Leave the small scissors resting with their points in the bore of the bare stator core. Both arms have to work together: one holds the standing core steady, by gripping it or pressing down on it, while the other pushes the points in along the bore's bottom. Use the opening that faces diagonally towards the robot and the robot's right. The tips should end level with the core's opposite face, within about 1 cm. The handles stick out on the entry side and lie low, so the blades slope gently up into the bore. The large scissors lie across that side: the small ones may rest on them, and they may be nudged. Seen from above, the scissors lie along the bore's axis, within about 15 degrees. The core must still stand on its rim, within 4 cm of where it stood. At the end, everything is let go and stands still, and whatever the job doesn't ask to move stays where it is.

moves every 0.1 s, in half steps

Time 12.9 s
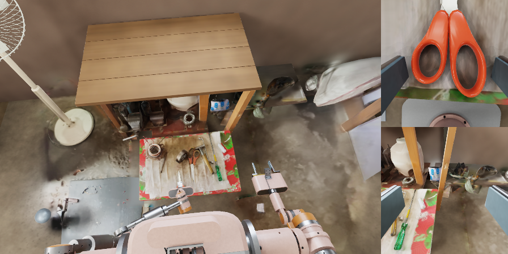C562 R586792354490534594599497512078e615769204 L478877341495595530599501514078e418784270

L500468500
L498466518504510498500
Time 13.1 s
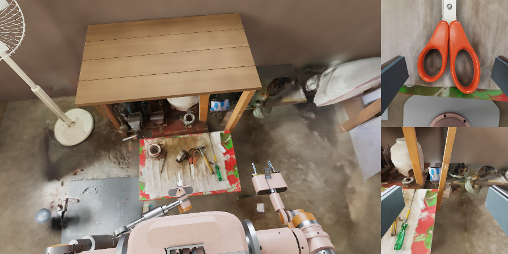C562 R586792354490534594599497512078e615769204 L478873342496595531599500512078e417785270

L497470538508520497500e476506496
L489470553510526497500e468506503
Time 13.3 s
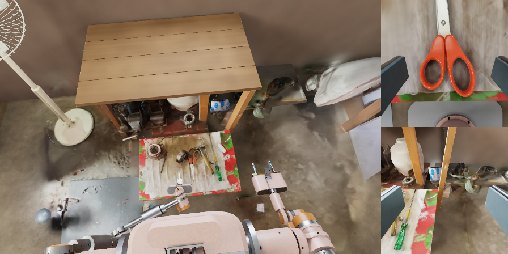C562 R586792354490534594599497512078e615769204 L478871346499594534600500503078e415785270

L488462563512530495500
L488460567514532495500
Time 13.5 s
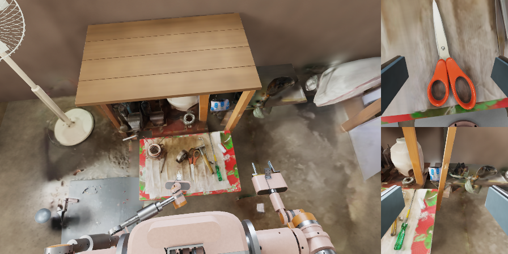C562 R586792354490534594599497512078e615769204 L477867353505592538600498491078e410785272

L486460569514532495500
L488460567512532495500e460494522
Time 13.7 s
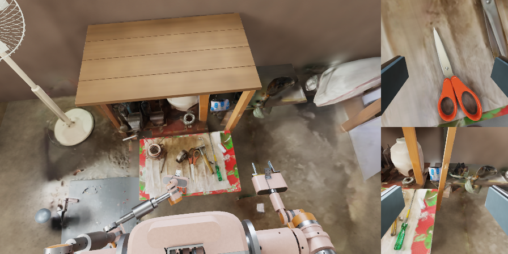C562 R586792354490534594599497512078e615769204 L475863359511590542598498478078e405784275

L488458567512532497500e464494521
L488460567512532495500
